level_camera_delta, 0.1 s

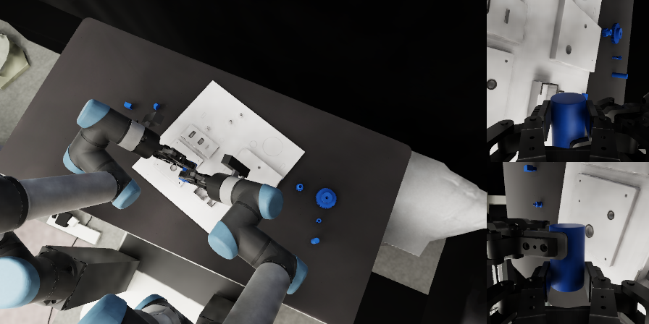R -150 1021 209, -75 57 32, 53 82 -22, 30. L -159 1022 246, 75 57 -32, 53 -82 -22, 31. Camera 1130, 0 97 24, 100 0 0

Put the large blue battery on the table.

R500500500500500500470 L500499500500499500469
